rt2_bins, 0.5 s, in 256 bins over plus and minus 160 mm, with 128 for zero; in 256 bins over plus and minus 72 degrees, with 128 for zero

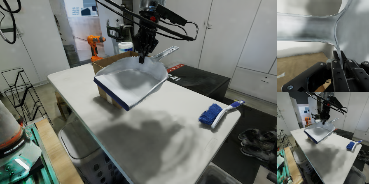R 498 -223 277, -29 -2 -96, -96 -4 29, 7. Camera 136 -591 460, 57 62 -54, 73 -69 -3

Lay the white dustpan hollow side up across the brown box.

0 185 202 122 128 128 98 255
